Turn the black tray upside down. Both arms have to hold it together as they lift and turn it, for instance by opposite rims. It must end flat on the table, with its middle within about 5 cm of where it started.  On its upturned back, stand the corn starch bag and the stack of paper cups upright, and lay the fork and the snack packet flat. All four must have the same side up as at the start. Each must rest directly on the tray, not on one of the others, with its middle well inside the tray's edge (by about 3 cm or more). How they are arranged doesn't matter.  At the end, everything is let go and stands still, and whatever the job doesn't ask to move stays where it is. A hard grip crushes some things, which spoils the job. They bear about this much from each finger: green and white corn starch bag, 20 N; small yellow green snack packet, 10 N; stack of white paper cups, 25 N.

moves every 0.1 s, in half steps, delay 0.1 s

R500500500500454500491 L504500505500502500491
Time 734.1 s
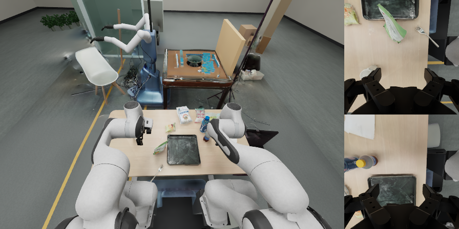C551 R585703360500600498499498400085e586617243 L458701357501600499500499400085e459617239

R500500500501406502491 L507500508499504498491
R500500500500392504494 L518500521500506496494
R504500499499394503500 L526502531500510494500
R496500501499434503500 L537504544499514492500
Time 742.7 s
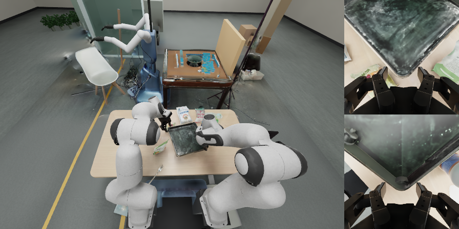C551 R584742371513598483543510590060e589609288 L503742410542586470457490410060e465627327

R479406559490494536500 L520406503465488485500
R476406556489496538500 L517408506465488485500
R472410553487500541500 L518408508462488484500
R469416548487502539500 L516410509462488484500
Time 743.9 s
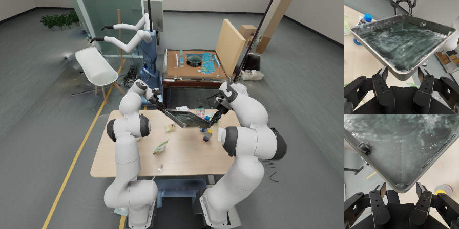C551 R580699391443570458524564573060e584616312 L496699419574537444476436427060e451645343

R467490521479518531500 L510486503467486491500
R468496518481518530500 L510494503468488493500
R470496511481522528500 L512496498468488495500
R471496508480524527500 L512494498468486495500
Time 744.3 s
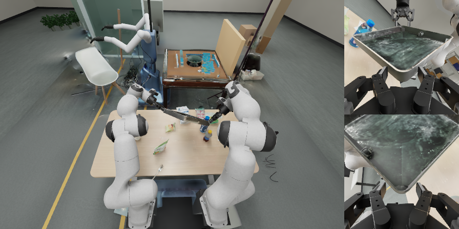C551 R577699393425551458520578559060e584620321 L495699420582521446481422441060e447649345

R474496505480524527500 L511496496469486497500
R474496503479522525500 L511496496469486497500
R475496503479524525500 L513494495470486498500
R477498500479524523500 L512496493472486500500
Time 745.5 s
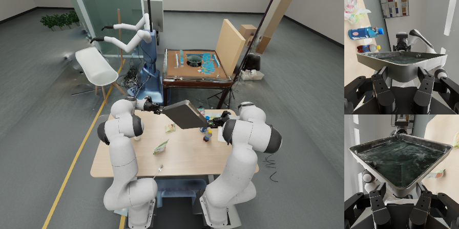C551 R573699390400503497502600506060e590619319 L494699421597499475497400494060e444639337

R483496500476526511500 L516494492474486510500
R482496498474526510500 L518494491474486510500
R483496500474526510500 L519496493474486512500
R482494498473526508500 L521496494473486514500
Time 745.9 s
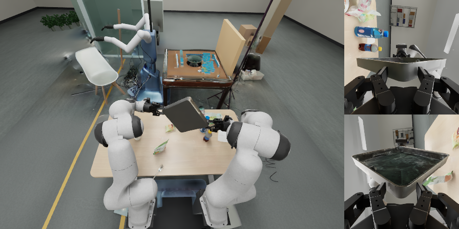C551 R572699390402497517495599487060e592615310 L494698421599503486504401513060e446632332

R484494497472524506500 L521496492473488514500
R485494499472522506500 L522494490475488513500
R485492499472522506500 L523496492476488515500
R485494499472522504500 L524496491475488518500
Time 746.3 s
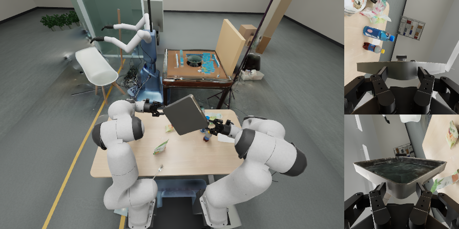C551 R573699389406499535487594468060e595611295 L495698421599512496513406532060e449626325

R485492499471520502500 L526494490475488518500
R485492499471520502500 L526496488475490518500
R487494500470518500500 L527498488475492518500
R489494498468518501500 L528496490475492520500
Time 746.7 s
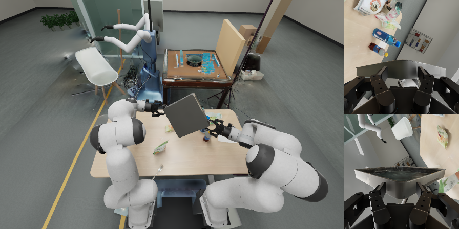C551 R574699389414508550479584450060e597610278 L496698422597525503521416550060e452621318

R492490496468516499500 L532496488475492520500
R493492494467516497500 L532496482475494520500
R494494489467514497500 L533498479475494520500
R493496488467512497500 L533500479476496522500
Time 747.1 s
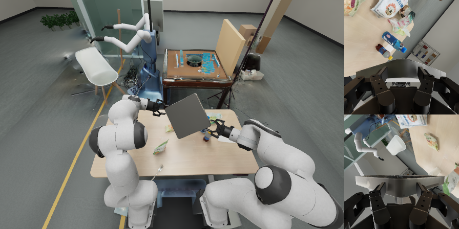C551 R576698388422523558472570434060e597611262 L498697422591540505527430566060e455618313

R492508484465512498500 L536510476474496522500
R492518484465512498500 L535520474473498520500
R491532480464510496500 L535538472476498522500
R490540478464508496500 L534546471474498522500
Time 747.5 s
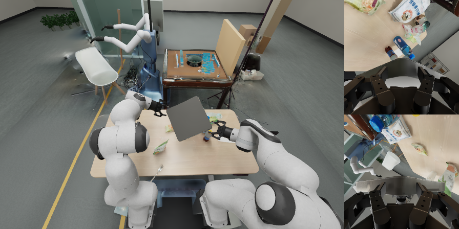C551 R579703384429540558466552422060e594613254 L501702419583556501534447578060e458616311

R490550478464508496500 L533556469474498522500
R487558477464506496500 L533562469473500520500
R485564478465504498500 L531568469475502520500
R485564482467504497500 L530566472477502519500
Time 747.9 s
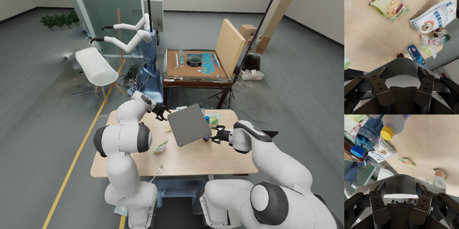C551 R581717379436558550461532414060e592612257 L503716416572569493539468586060e460617313

R481542488478502499500 L528542477483502513500
R479542489480500499500 L525544476485502512500
R477548485479500501500 L526554471483502513500
R481562483475500501500 L528566473481504513500
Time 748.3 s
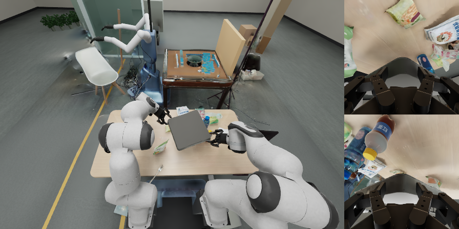C551 R581728375439567542459518411060e591610265 L503728413564575485542482589060e462620318

R477558485479502501500 L529564474484504510500
R474554486484502502500 L525558474486504507500
R472558482485502501500 L524560472486504509500
R472558481488502502500 L525562470488506507500
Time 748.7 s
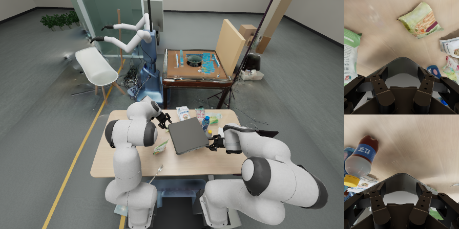C551 R581743370442574534456506410060e590609277 L504742409557579478544493589060e464625324

R471554479491504503500 L526560473489508506500
R468552478493504505500 L524554472491508503500
R465550474496506506500 L525554470492510501500
R466546476500506504500 L526550471496510500500
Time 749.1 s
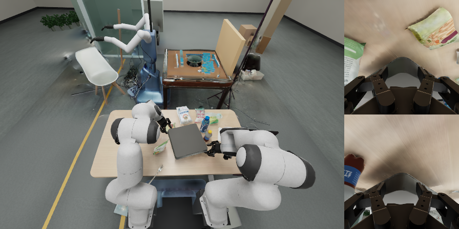C551 R580755363444576531452501412060e589609288 L504755406552580472549499587060e466630330

R466538478500506504500 L526542471496510500500
R470518494 L526522478496506500500
R472512500502502506500 L525514480497506497500
R470512498505504507500 L525514480497506497500
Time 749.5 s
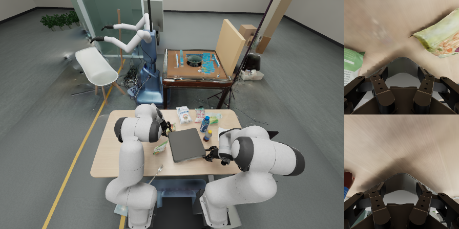C551 R578762358446577533448500414060e588610296 L504762404550581469552500585060e467633334

R469516492502504506500 L526520478495506498500
R472510500502502506500 L524516478495506498500
R473502508504502505500 L524508483
R473502508505500507500 L524504483
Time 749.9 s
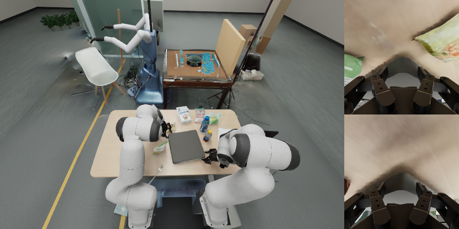C551 R577766355447577535446500416060e588611299 L504766403550581468555500584060e468635335

R474504505504500505500 L525508480
R475504507504500505500 L525508480497504497500
R474504505504502505500 L525508482497504497500
R475500507503502508500 L525504480495504498500
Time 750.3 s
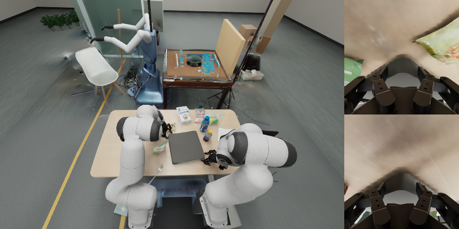C551 R576769353447577536444501417060e587612302 L505769402549581467556500583060e468636336

R476496511503500508500 L524500483
R478492515504498505500 L524496485
R478490516504498505500 L524494483
R478492515502498506500 L524496483
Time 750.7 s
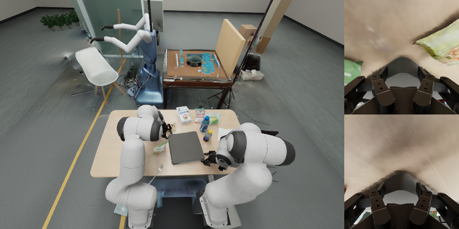C551 R576769353447577536444500417060e587612303 L505769402549581467557500582060e468637337

R478492515502498506500 L524496483
R478492515502498506500 L524496483
R478492515502498506500 L524496483
R478492515502498506500 L524496483
R484498510501500504500 L515500488497500499500
R491504505 L508506493498500501500
R496508501501500502515 L503508497500500500515
R502510499500500500515 L498510501500500500515
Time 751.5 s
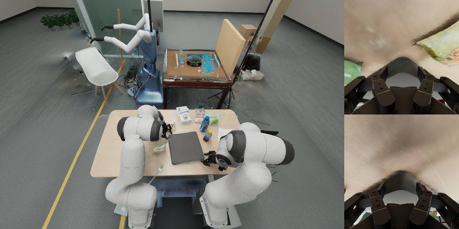C551 R576770353447577536444500417063e587612304 L505770402549581466556500583063e468636336

R504506500499500498512 L491476505501500502477
R502504499 L484444510501500502469
L489442506498500501469
L501446497499510503477
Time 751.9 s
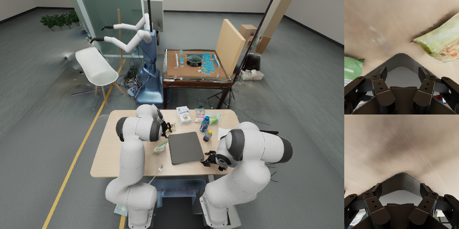C551 R576771353447577536444500417075e587613305 L503762404549581467556499583054e468634334

L512454491499520503486
L521434494501522504495
L518424491501522504500
L513432483501524504500
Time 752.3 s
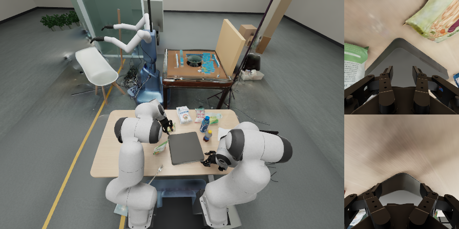C551 R576771353447577536444500417075e587613306 L507750403543582461568499573040e468630330

L517438481500526504500
L516438475501526504500
L516438469501526504500
L512440464501524502500
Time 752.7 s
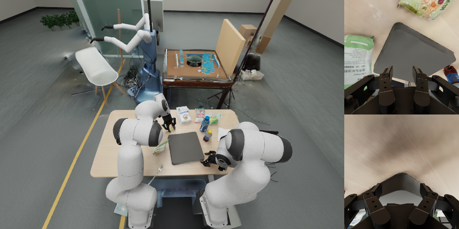C551 R576771353447577536444500417075e587613306 L511737398533583455581499559040e470625324

L509446456501524504500
L509454448501526504500
L509456443503526503500
L505466438503524501500
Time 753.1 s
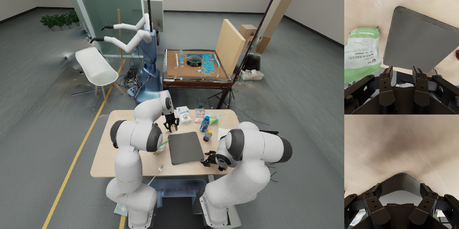C551 R576771353447577536444500417075e587613306 L514727389523584451591500542040e470620316

L499476432503524501500
L497484427501526504500
L495492427503526503500
L493496428503524503500
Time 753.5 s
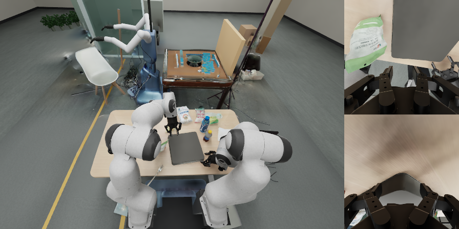C551 R576771353447577536444500417075e587613305 L515722375513585448597500524040e469615307

L488504428503524501500
R506480498500500500510 L487510430504526500500
R511462496500500500510 L487514430504526500500
R514446493501502502507 L483518430503524503500
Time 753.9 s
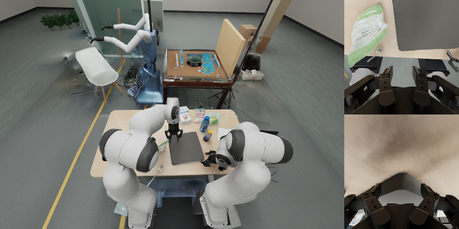C551 R577768353448577535444500417085e587612302 L513724360503586448600499505040e468612297

R499456513500496500500 L480522433503524501500
R481468537497488497500 L479526437504524500500
R472472557493484494500 L479528437504524500500
R466470553493482492500 L475532439504526500500
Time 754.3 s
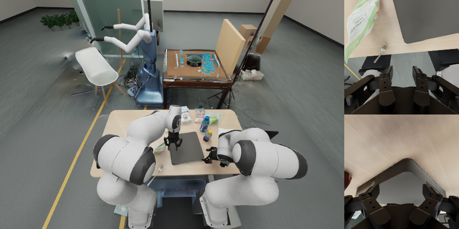C551 R574760360447579531450501413085e588609291 L509729347494586450599500487040e466610289

R465468543495482493500 L476534441504526500500
R461466540495482493500 L474536441504524500500
R458468541495482491500 L471538445504524500500
R455472540495482491500 L468538448504526499500
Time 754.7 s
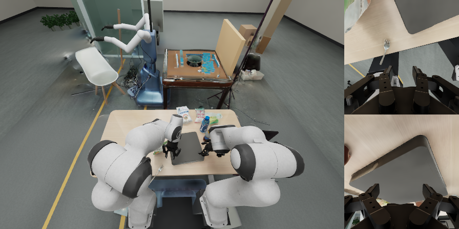C551 R566754369448582522463501407085e585609290 L504736335485588454595500469040e464609281

R452474539495482491500 L467540450504524499500
R455480540497482491500 L464544456504524499500
R456484542497482491500 L462548461504526500500
R454484543497482492500 L461548463504526500500
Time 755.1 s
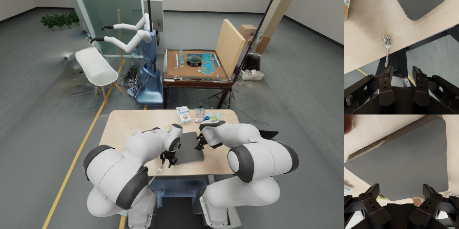C551 R556749377451586513476501403085e582610293 L497745325478588459587499451040e463608277

R452488543497482492500 L459548475504524499500
R453490545497482491500 L456546484504524499500
R452494543497482491500 L454546491502522499500
R453498545497482491500 L458538501502518499500
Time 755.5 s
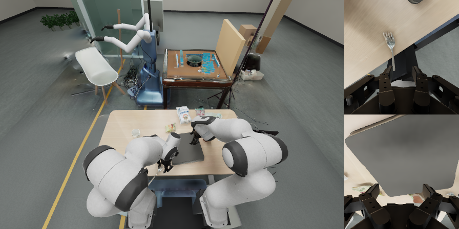C551 R545747386455589505490501400085e579611300 L489755321472589465577500436040e464608278

R456500548499480492500 L464532511502516499500
R456504548498482490500 L465524515502516499500
R454506549498482490500 L479516508500508500500
R456508548498482490500 L492506501
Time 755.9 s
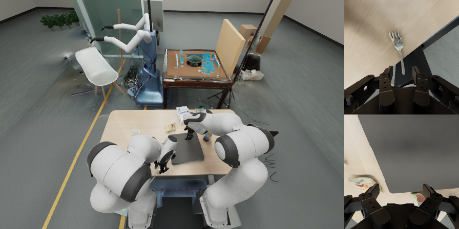C551 R535748396460592499505501400085e574615309 L483761323469590468571500429040e465609281

R458510549499482492500
R462514552501482491500
R462516552500482489500
R461516551500482489500
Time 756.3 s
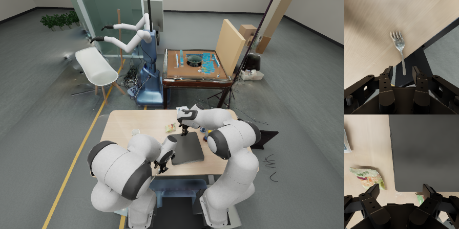C551 R526751406467594494519501402085e569621319 L483761323469590468571499430040e465609282

R461518551501482491500
R464520554501482491500
R466522553501482491500
R469522550501484491500
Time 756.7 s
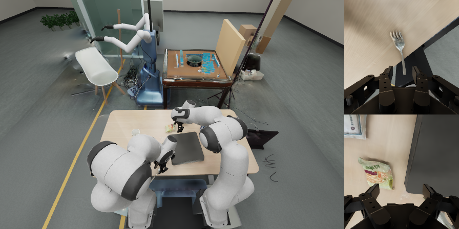C551 R517756417473596491533500405085e563628328 L482760323469590468571500429040e465609282

R477518541501486491500
R483514534502488493500
R487510528502492495500
R495506517500496496500
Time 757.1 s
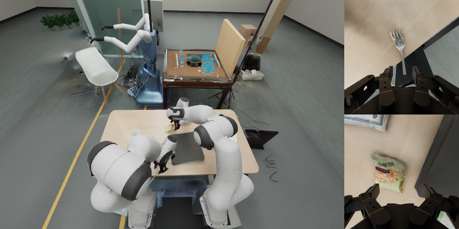C551 R511759424477597490541500409085e559635335 L482760323469590469571500429040e465609282

R499504513500496496500
R497504516500496496500
R495506517503494497500
R497506514500496496500
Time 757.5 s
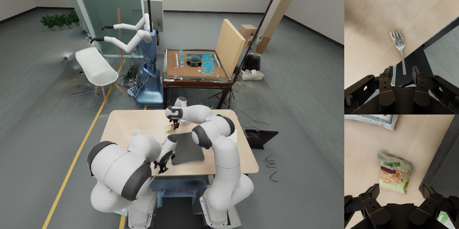C551 R510761426479597490544500410085e558638337 L482760323469590469571500429040e465609282

R498504511501496497500
R499502513500496496500
R499504513
R499502509
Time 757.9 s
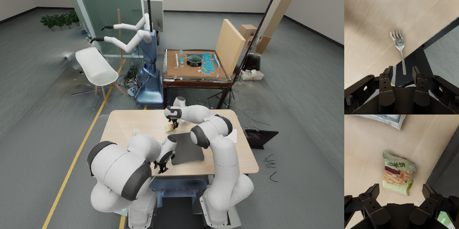C551 R508762428481598490547500412085e557641338 L482760323469590469571500429040e465609282

R502498506
R507496502
R507496502
R505496502
R505496502
R504498500
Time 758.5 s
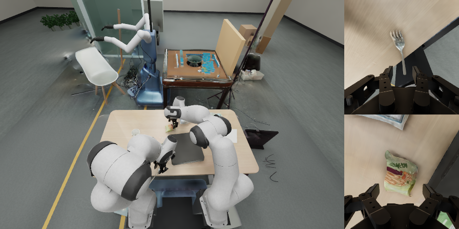C551 R508762429482598490546499411085e556642339 L482760323469590469571500429040e465609282

hold
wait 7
R497524497500498500500 L499522498500498500500
R494548496 L498544494500496500500
R492562496 L497556491
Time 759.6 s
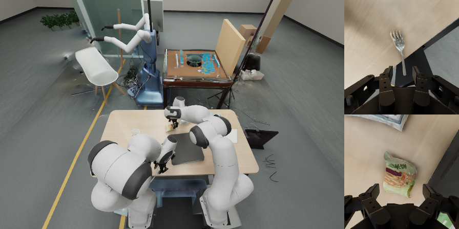C551 R509766428482598489547499412085e556643339 L482764322469590468572500430040e466609285

R492556501 L496550495
R492532503 L496532500
R494524502 L496524500
R496514501 L497512499
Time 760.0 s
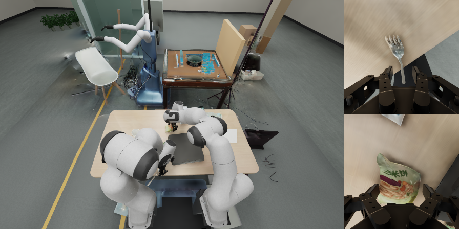C551 R508775428483598490547499412085e554647342 L481772321470590468572500431040e470611295

R496506501 L500504500
R497498503501498502481 L501500502500500500460
R498498501501498502481 L501500502500500500460
R498500501501500502484 L501500502500500500463
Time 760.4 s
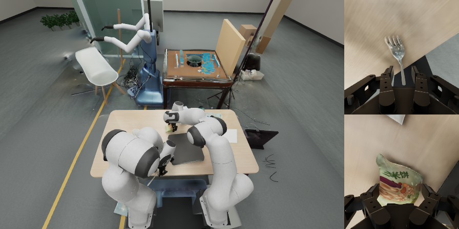C551 R508776428483598490548500412072e554648342 L481772321470590468572500431028e470612296

R498500501499500503493 L500500500500498500472
L500500500500498500481
L500500500500500500490
hold
